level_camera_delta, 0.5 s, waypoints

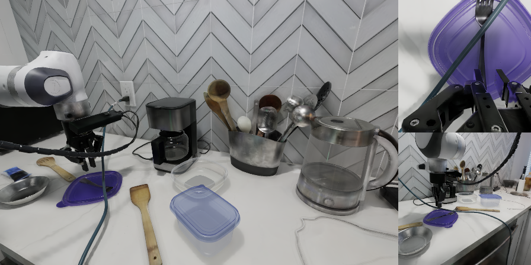R -370 322 558, 1 100 1, -46 1 -89, 22. Camera 400, -1 36 93, 100 3 0

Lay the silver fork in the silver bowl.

R496565503500499501501
